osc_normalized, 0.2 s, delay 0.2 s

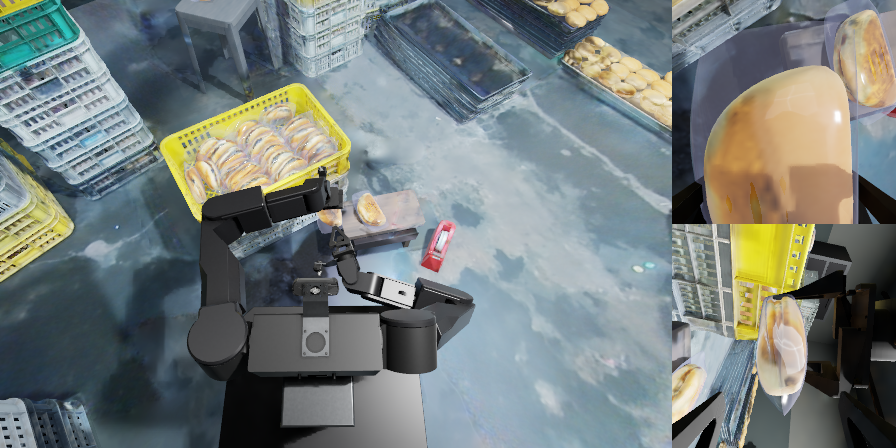R 383 -54 399, 97 25 -4, -1 19 98, 75. L 492 -23 395, 18 -19 -97, -4 -98 19, 79. Camera -126 -44 1445, 46 0 -89, -1 -100 0

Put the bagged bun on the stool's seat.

[0.000, 0.000, 0.000, 0.000, 0.000, 0.000, -0.52, -0.002, -0.004, -0.002, 0.000, 0.000, 0.000, -0.53]
